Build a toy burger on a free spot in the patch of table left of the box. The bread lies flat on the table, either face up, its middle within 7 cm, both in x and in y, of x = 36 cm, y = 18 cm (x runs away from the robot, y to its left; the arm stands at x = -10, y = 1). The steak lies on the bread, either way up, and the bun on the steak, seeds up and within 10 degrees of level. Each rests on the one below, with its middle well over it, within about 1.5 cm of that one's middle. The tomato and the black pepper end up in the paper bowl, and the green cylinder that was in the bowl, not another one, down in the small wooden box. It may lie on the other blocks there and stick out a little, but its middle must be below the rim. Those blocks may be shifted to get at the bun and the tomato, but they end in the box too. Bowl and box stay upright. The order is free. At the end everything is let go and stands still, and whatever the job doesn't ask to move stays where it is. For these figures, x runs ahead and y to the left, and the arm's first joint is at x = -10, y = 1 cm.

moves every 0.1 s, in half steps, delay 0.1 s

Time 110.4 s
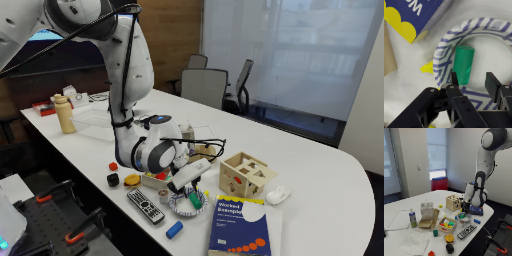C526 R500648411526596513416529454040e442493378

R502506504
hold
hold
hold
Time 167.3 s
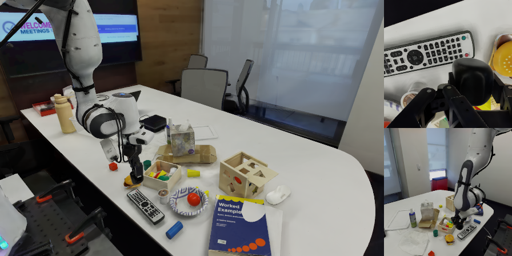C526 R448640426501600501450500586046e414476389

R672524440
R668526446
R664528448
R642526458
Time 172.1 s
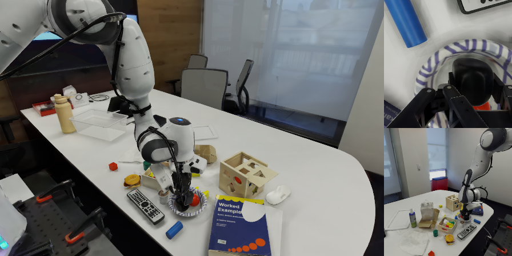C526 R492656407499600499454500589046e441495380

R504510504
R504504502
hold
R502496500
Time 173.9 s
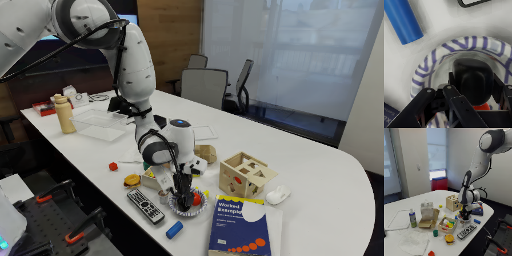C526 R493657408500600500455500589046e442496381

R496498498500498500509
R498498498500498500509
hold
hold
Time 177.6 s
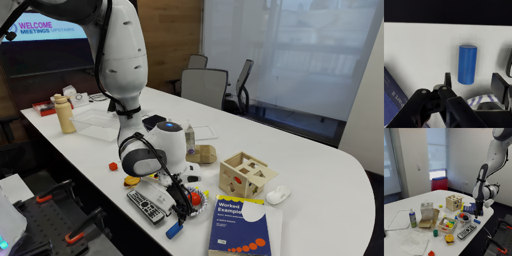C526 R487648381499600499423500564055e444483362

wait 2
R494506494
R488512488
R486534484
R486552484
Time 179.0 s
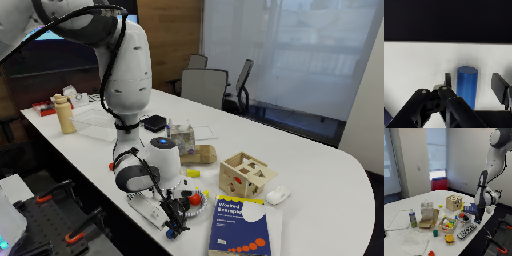C526 R482658377499600500423500564055e449491363

R510516502
R510518502
R508516502
R506514502
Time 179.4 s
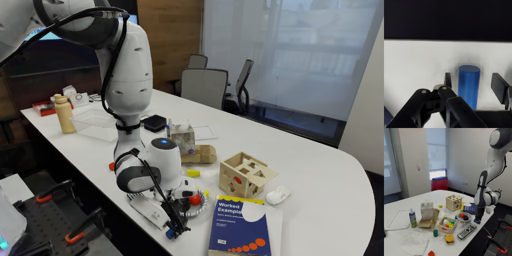C526 R483659378499600500424500564055e449492363

R502508500
hold
hold
hold
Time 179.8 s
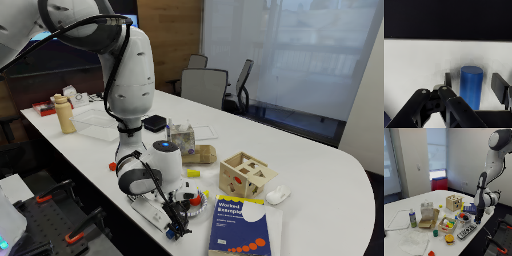C526 R483661378499600500424500564055e450494363

R500496500
R500496500
R500496500
R500496498
R500496498
R500496498
R500496500
R500496500
R500496500
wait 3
R496498498
R496500498
R496500498
R496500498500502500460
R496500498500502500460
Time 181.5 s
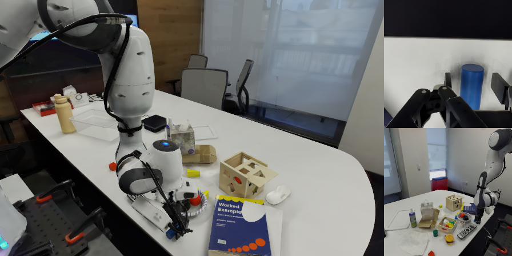C526 R484660378499600500423500564052e450494363

R496500498500502500460
R498498498500502500460
R500498500500502500469
R500498500500500500473
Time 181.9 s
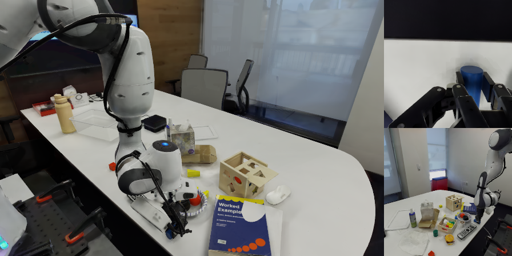C526 R483660378499600500423500564028e450493363

R502498500500500500473
R500500500500500500473
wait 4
R498490500
R496482498
R492456498
R490432496
R490408496
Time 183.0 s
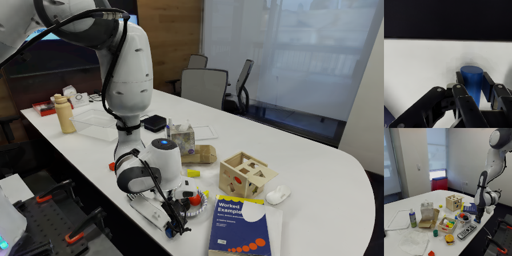C526 R483658378500600500423500564028e449491363

R490390498
R486384510
R484384522
R474408550498520502490
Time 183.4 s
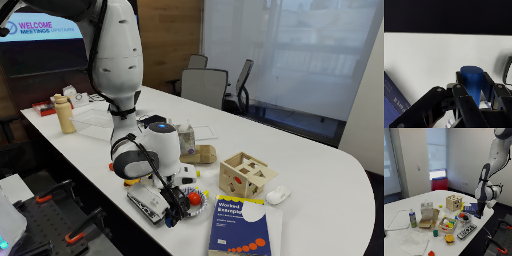C526 R484642378501600500423500564028e441479361

R468434576498538502490
R458470614498556504490
R454494638498566504490
R454512660498574504490
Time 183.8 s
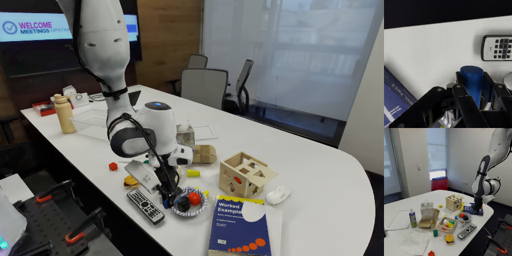C526 R479634391501600501439500579028e431472366

R458520674498580504490
R464528682498584502490
R470534684498586502490
R472538684498586502490
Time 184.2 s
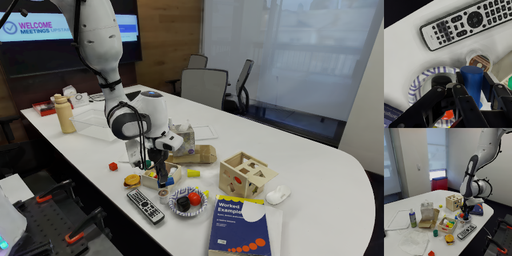C526 R471634416500600501475499597028e422474381

R472542684496586502490
R476542676496582502490
R478540668496576502490
R482538644498564502490
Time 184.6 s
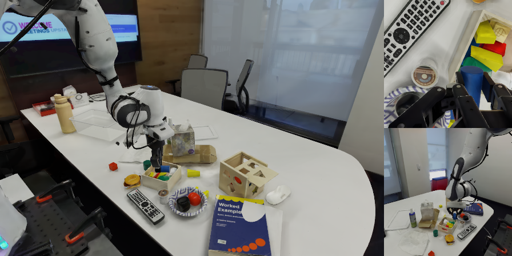C526 R466636439500600501511499599028e414480393

R488536624498556502490
R494534590498540502490
R496530566496530502490
R498526542496518502490
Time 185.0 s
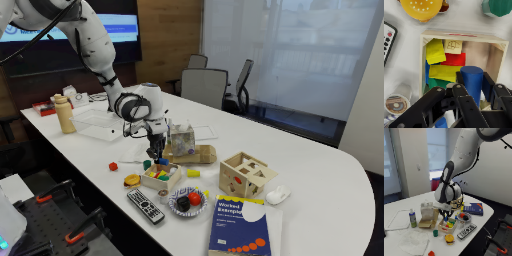C526 R464638456501600501537499593028e408487401

R498522528498512502490
R496518520498508502490
R494516516498506502490
R492514516
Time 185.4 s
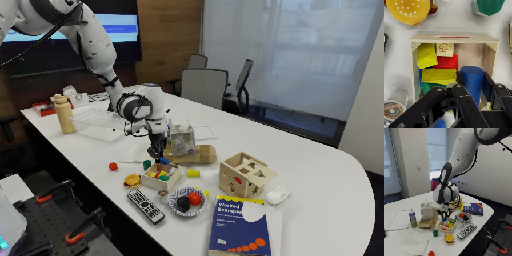C526 R465639457501600501540499592028e407489403

R490514516
R492514516
R494512512
R498508506
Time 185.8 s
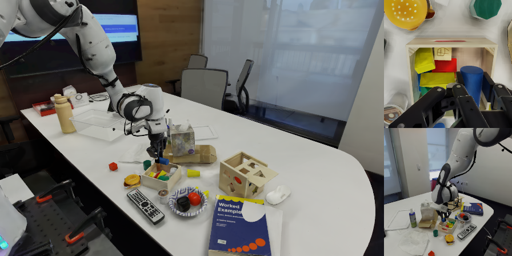C526 R464640459500600500541500591028e406490404

hold
R504498496
R502496496
R500496498
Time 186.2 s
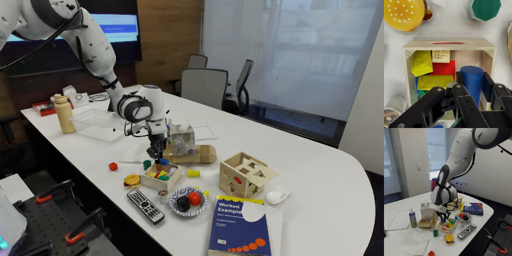C526 R464641459500600500542500591028e406491405

R498496498
R496496498
R496496498
R496496498
R496496498
R496496498
R496496498
R496496498
R496496498
R496498498
R496498498
hold
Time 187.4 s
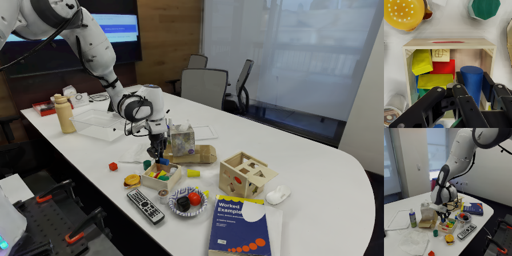C526 R464641459500600500542500591028e406491405

hold
hold
hold
hold
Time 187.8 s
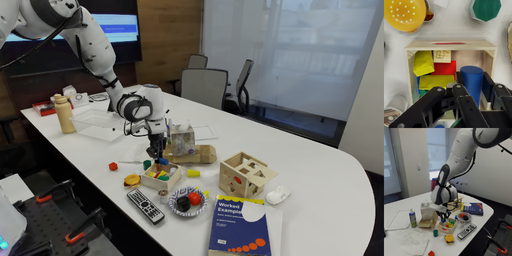C526 R463641459500600500542500591028e406491405

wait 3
R502506502
R502512504500496500490
R502516506
R502522506
R506526506
R508532506
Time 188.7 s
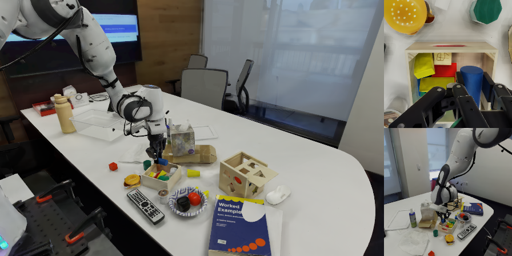C526 R462641459499600500542500591028e406491405

R510536508
R512538510
R514538514
R516538514
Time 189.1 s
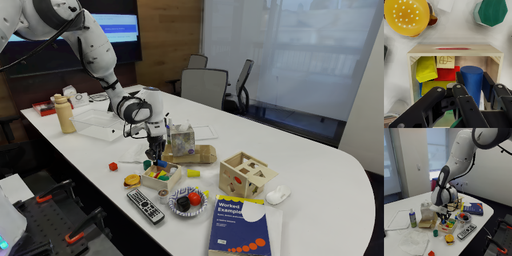C526 R461644458498600499541502591028e407492405

R516540516
R516540516
R516540516
R516540516502498494490
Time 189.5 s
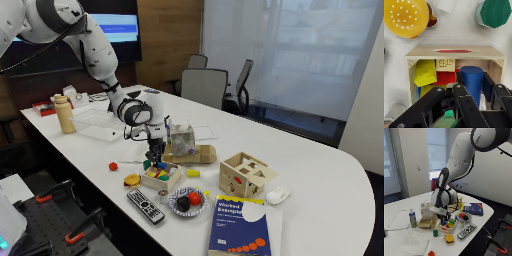C526 R461646458497600499541502591028e408494406

R518540516502498494490
R518540516
R516540516
R516538516
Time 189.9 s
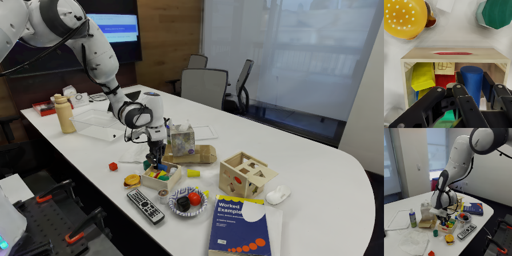C526 R461649459498600498541502591028e408497407

R514534512
R510530510
R508526508
R508524508
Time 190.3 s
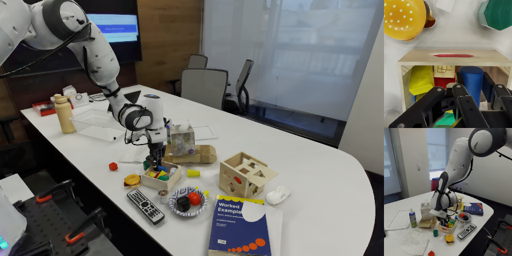C526 R461652459498600498540502591028e409498408

R508522508
R510520506
R510520506
R512520506
R512518506
R512518506
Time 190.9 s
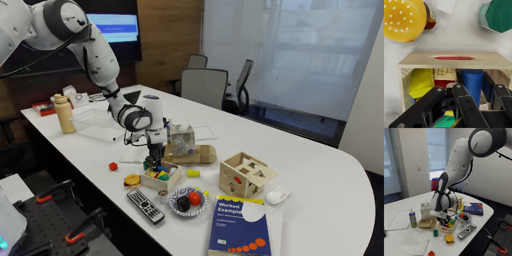C526 R461652459498600499541502591028e409499408

R510518506
R508514506
R504508506
R502504504
